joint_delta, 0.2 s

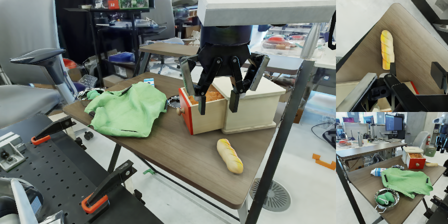R joints -9 19 -13 -126 4 143 -74, 513 -212 140, -2 -2 -100, -76 65 1, 55. Camera 239 -361 315, 60 61 -52, 70 -72 -4

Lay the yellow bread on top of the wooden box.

R469561522558532510437501
